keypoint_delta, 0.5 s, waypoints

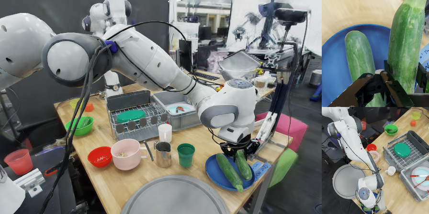R 291 477 491, 21 97 14, 97 -20 -11, 39. Camera 534, -2 43 90, 100 5 0

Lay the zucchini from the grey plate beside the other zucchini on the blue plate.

R500520502544492495468507502
